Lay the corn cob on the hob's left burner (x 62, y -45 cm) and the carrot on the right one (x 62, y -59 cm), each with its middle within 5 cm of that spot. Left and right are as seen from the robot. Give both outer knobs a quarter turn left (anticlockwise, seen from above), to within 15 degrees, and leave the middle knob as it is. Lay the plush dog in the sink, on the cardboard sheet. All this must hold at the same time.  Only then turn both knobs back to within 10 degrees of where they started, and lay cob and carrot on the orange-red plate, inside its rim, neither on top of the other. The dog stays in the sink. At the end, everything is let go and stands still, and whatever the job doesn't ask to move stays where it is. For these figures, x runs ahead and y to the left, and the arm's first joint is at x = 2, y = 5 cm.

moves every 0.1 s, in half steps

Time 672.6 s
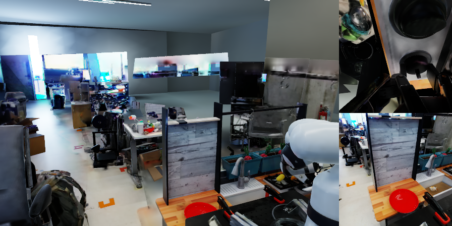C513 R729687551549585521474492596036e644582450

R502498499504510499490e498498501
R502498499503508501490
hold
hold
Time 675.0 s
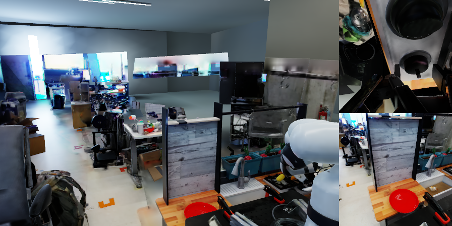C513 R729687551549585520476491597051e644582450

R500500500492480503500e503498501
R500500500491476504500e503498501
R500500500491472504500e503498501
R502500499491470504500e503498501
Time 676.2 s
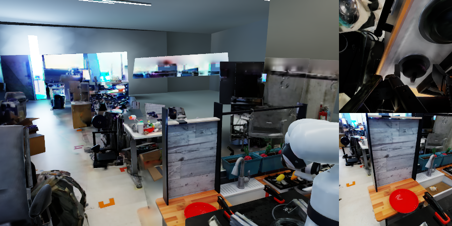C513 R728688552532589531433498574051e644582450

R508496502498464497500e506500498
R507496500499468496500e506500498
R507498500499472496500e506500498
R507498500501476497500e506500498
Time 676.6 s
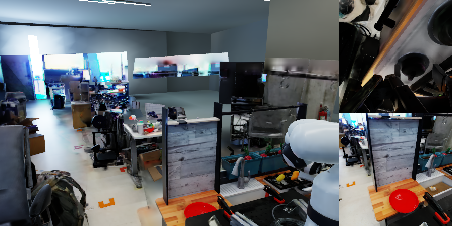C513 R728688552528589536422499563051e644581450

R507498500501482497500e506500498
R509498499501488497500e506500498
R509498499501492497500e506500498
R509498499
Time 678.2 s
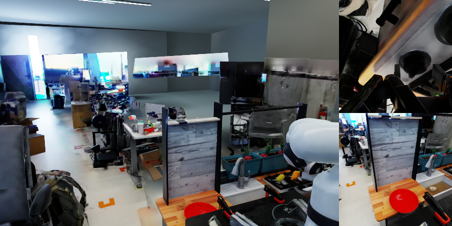C513 R729687552526588538418500557051e645581450

hold
R502502499500500500460
R502502499500500500460
R502502499500500500460
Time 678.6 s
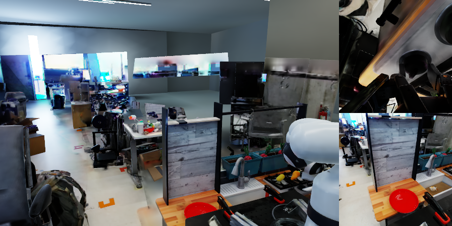C513 R729687552526588539418500557037e645581450

R502502499500500500462
R498500497500500500464
R498500497500500500464
R498500497500500500464
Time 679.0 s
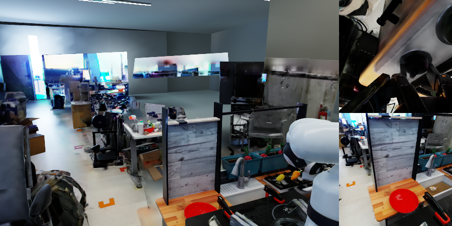C513 R729687552526588539418500557036e645581450

R498500497
R498500497
R498500497
R498500497
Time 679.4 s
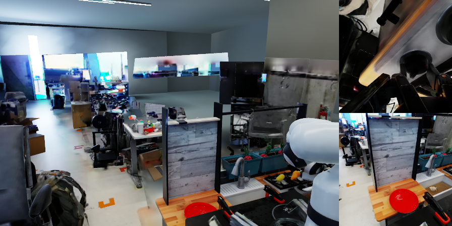C513 R729687552527588539417500556036e645581450

R498500497
R498500497
R498500497
R498500497
R499500496
R499500496
R498500497
R498500497
R498500497
R499500496
R499500496
R498500497
R498500497
R498500497498502501490e497496502
R499500496498506501490e497498502
R499502496497510502490e497498502
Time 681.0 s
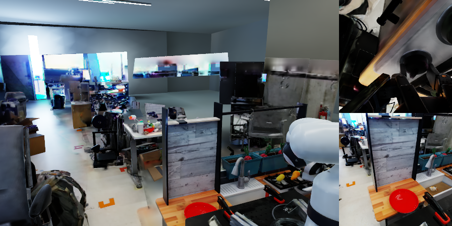C513 R729687552527588539418500557036e645581450

R498502494498516504490e497498502
R498502494496524505490e497498502
R498502494496528505490e497498502
R498502494496532505490e497498502
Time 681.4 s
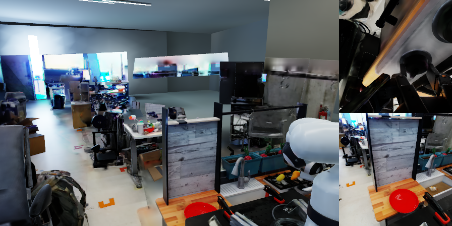C513 R729687552529588537423499564036e645581450

R498502494496536505490e497500502
R497502492498540504490e498500501
R497504492498542504490e498500501
R500500500500500500490
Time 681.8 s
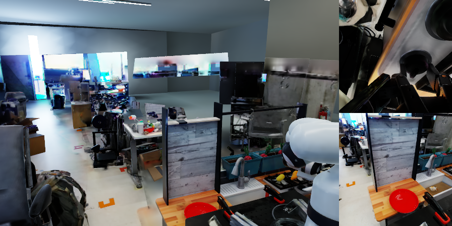C513 R729687552532588534430498572036e644581450

hold
hold
hold
hold
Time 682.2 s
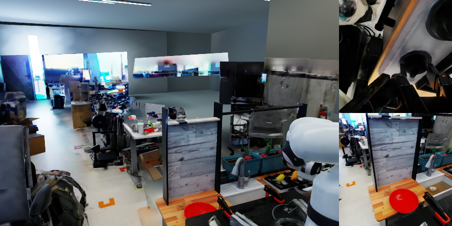C513 R729687552532588535429498571036e645580450

hold
R500500500498502501490e502500499
R500500500498506501490e502502499
R500500500499514503490e500502500
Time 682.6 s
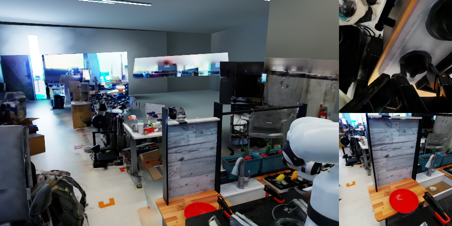C513 R729687552532588534430498571036e645580450

R499500498499520503490e500502500
R499502498499528503490e499504498
R499502498502534503490e499504498
R499502498502538503490e499506498
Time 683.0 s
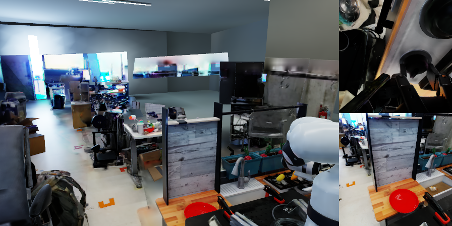C513 R729687552536588531439497579036e645580450

R499502498504542502490e497506499
R498502497506544501490e497506499
R498502497507546500490e496508498
R501500497508546497490e496508498
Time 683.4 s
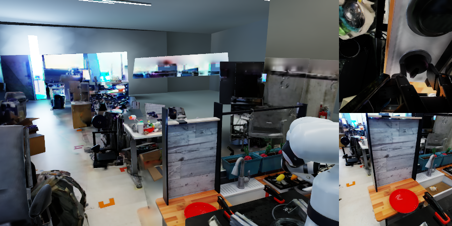C513 R729687551541587526455495589036e645580451

R501500497508544497490e496510498
R501500497507540496490e496510498
R501500497507536496490e498510497
R502500499507530496490e498510497
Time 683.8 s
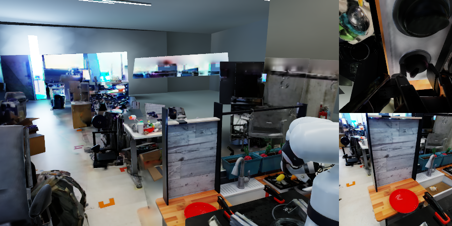C513 R729687551546586523470491595036e644580451

R502500499505522497490e498512497
R502500499502516496490e498512497
R502500499501512497490
R502500499501508497490
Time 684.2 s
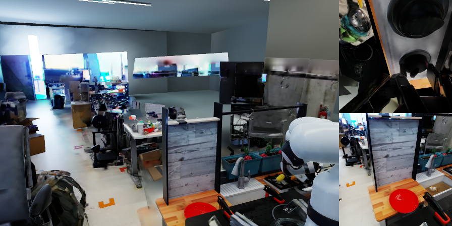C513 R729687551548585522475490596036e644580451

R502500499499508498490
R502500499499506498490
R502500499499506498490
hold
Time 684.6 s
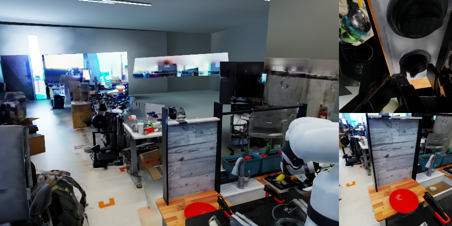C513 R729687551548585521476489596036e644580451

hold
R502500499499504498519
R502500499498504497519
R502502499498504497519
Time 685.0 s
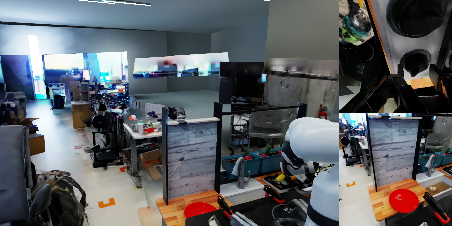C513 R729687551549585520477490597048e644580451

R500502500499502498511
R498506501
R500508500
R501508502
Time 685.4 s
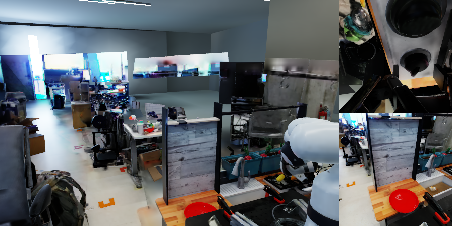C513 R729687551550585519478491597055e643580451

R501504502
hold
hold
R504498502
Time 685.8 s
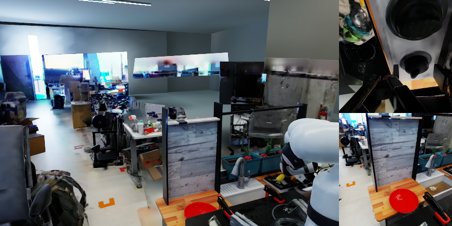C513 R729687551550585520478491597055e644581451

hold
R476460492
R448422487
R428406493496486498500e402342569
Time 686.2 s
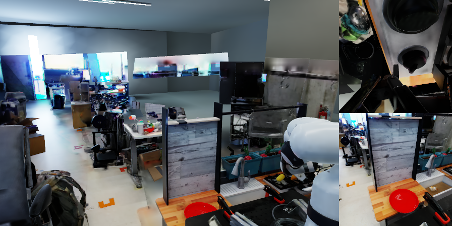C513 R729684552550584522477489597055e642578452

R407400498492474498500e402328566
R393418503487462499500
R391440504484452498500
R400460503484450498500
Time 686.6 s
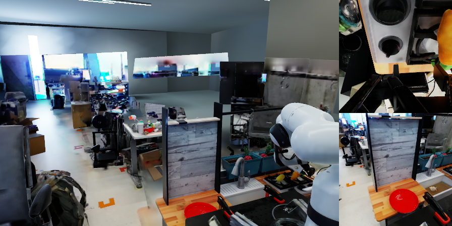C513 R719672558548583528460492591055e634563458

R415472502486452497500
R426478502489458498500
R443482498493470500500
R448484499494474499500
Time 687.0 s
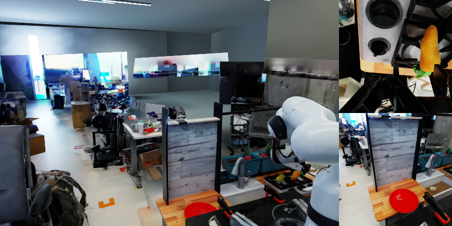C513 R712669560544584532445497584055e632557459

R452484501494476499500
R453484503496476501500
R453486503497478499500
R455484502497480499500
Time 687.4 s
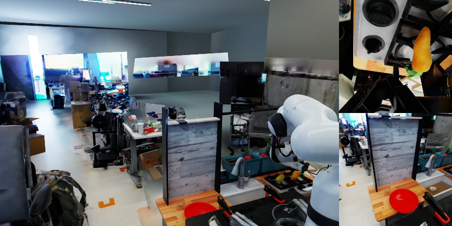C513 R710668562542584534438499579055e633555459

R455486502497480499500
R452486501496480501500
R456488499497482502500
R461488495498486501500
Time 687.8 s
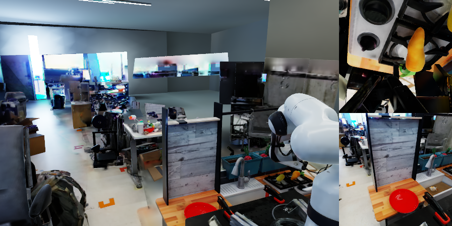C513 R708667563540584536434500575055e633554459

R466490492498488501500
R467492491498490501500
R467494491498492501500
R467494491498492501500
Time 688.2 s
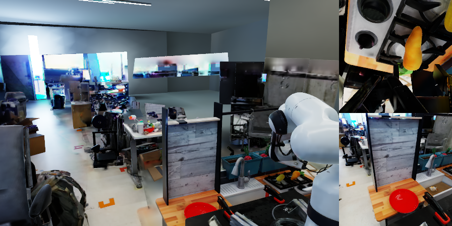C513 R707666565540584537432500573055e633553459

R471498486
R483506478
R494514470
R501518470
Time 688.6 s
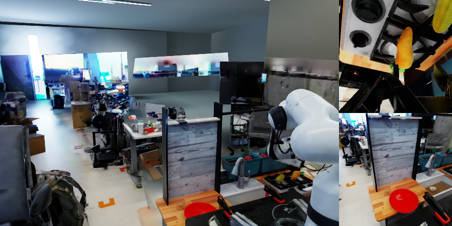C513 R703664564538584538430499571055e633549459

R504518478
R502512489
R502504499
R502500506
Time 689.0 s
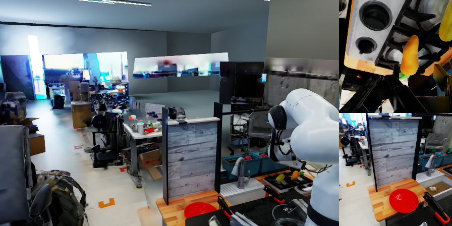C513 R703666562538585536430500572055e632549459

R502498506
R504498507
R506498505
R506498505
R503500505
R502502503
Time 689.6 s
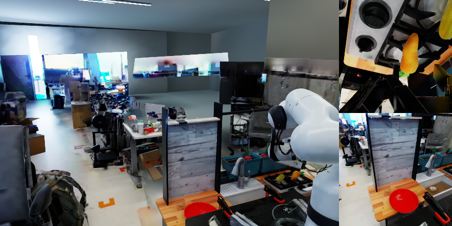C513 R704666562538585537430501572055e632549459

R499504503
R501504502
R501504502
R512530514500508500500
R520552523500512500500
R520554523500510500500
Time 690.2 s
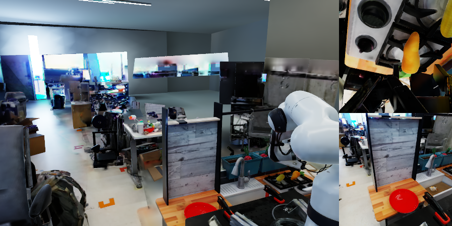C513 R705668563540585535433500574055e633553459

R521562527500508500500
R521560527501506502500
R520548525
R521542524
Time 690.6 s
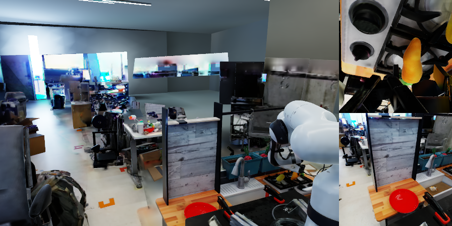C513 R707675566541585534435501576055e635564458

R521536520
R520532518
R516524513
R515522512
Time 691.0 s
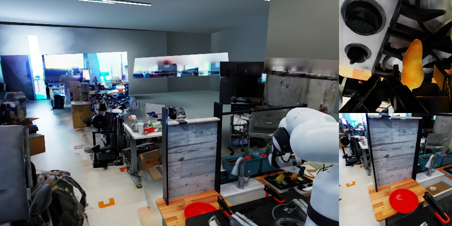C513 R709678568541585534435501576055e638571456

R514522510
R516522509
R516522509
R516520506
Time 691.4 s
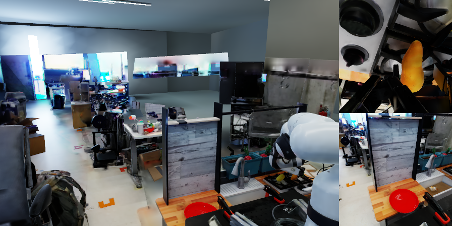C513 R709681569540585534435500576055e640577453

R512516504
R511510502
R510506500
R511504498
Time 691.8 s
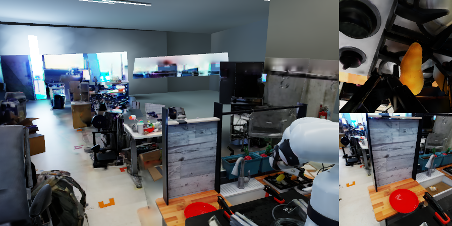C513 R710682570540585535435500576055e642582450

R512502497
R512500497
R508504494
R502512492
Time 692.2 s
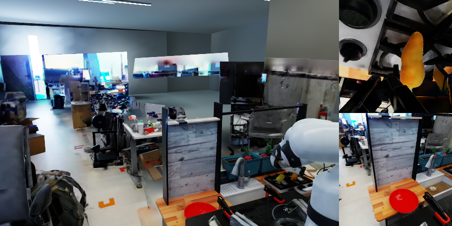C513 R712679571541584536435499576055e644583449

R497520488
R493526486
R493526486
R494522487
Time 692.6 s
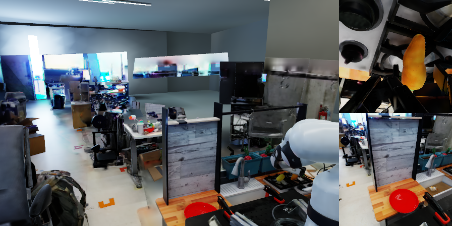C513 R712681570541585535435500576055e644584449

R494514492
R495508496
hold
R499490506
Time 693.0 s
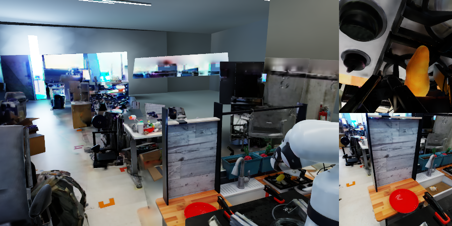C513 R711684568540585533435500576055e644585449

R500488507
R502482511
R503482512
R502482511
R502482511
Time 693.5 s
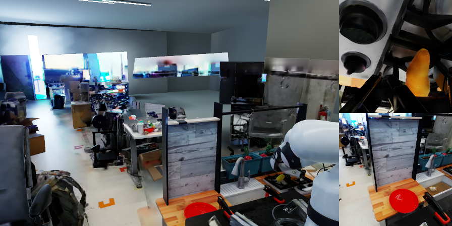C513 R711684568540585534435500576055e644585449

R502482511
R504484509
R504486507
R504490502
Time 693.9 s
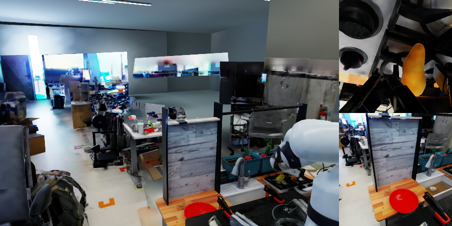C513 R710683570540585535435500576055e644584449

R506496498
R505500497
R504502495
R502502496
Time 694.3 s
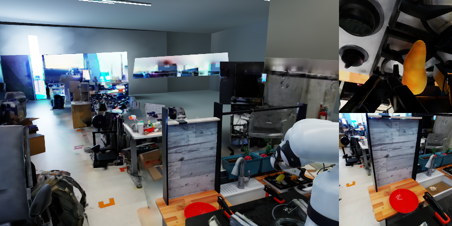C513 R711682569540585535435500576055e644584449

hold
hold
hold
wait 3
R498502501500500500460
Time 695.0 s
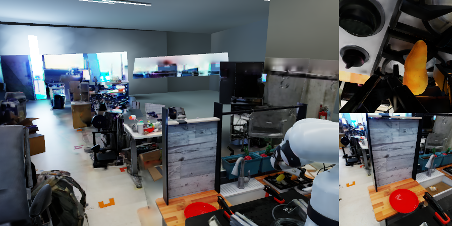C513 R711682569540585534435500576053e644583449

R498502501500500500460
R498502501500500500460
R498502501500500500460
R498502501500500500469
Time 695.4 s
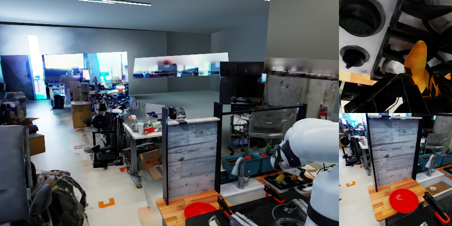C513 R711682569540585534435500576023e644583449

R498502501500500500478
R498502501500500500478
R498502501500500500478
hold
hold
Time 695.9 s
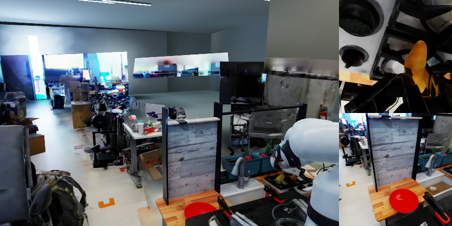C513 R711682570540585534435500576022e644584449

hold
R503504498
R502506496
R503508493
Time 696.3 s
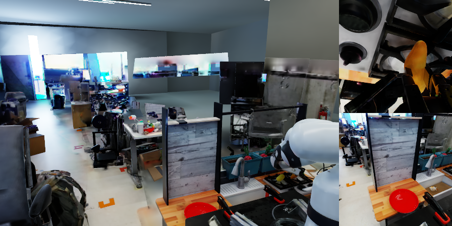C513 R711681570540585535435499576022e644584449

R499512491
R499514491
R498510494
R501504497
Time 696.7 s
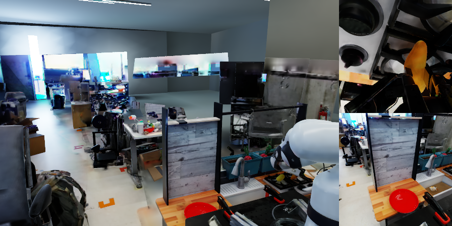C513 R711682570540585535435499576022e644585449

R501504497
R499504496
R499504496
hold
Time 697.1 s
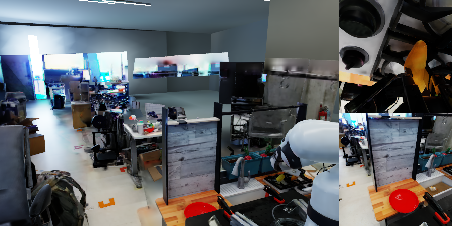C513 R711683569540585534435500576022e644584449

hold
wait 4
R481454486
R463412470
R440400454498502504490e406264583
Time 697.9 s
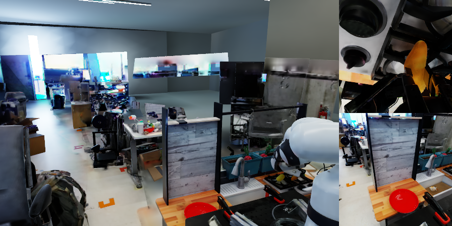C513 R712681569542583536435500576022e642580451

R415390442493502507490e399246576
R413408436490502510490e411276561
R410452385478504515490e416286540
R438510356473506514490
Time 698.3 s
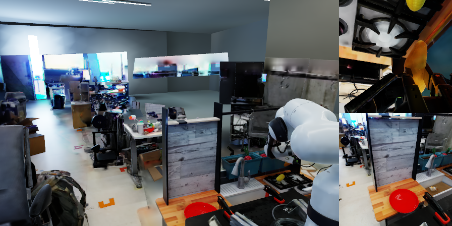C513 R701662576540582540434496575022e633559459

R468544353475506512490
R481532390484504508490
R457492433494498509490
R428464455495496511490
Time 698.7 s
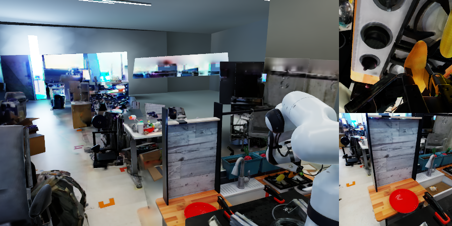C513 R699673558539587529437502577022e629551460

R403452457495496513490
R410450467496496512490
R408452461496496512490
R409456455497496514490
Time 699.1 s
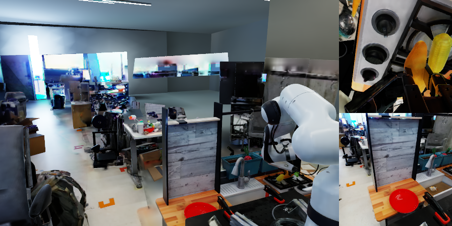C513 R688671552535590525436503577022e624542460

R405460449497496514490
R421460459499496513490
R419458459498496511490
R413456457496496512490
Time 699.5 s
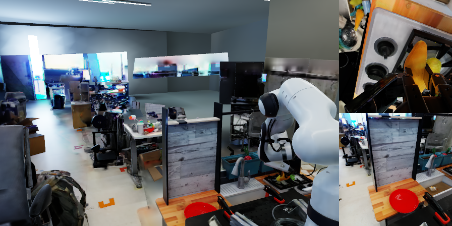C513 R678671545530593522436503577022e620535459

R405458453497496514490
R416458462499498513490
R414458462499498513490
R414458462497498514490
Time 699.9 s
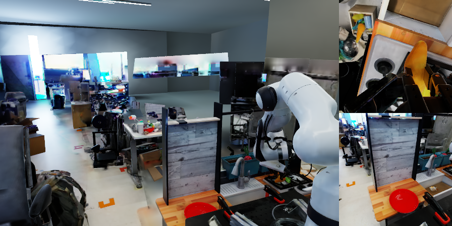C513 R667671538526595518436503577022e617529458

R404460459497498514490
R419460466498498511490
R413460465498498511490
R410460464496498512490
